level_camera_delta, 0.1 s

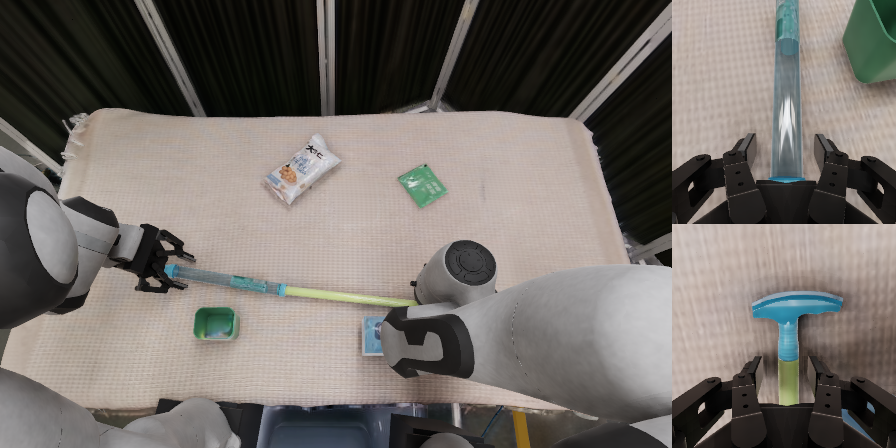R 187 826 148, 1 100 1, -12 1 -99, 41. L -343 827 220, 54 84 -9, -17 0 -99, 52. Camera 848, 0 93 38, 100 0 0

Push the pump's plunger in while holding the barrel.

R501499498500500500460 L500500500500500500459
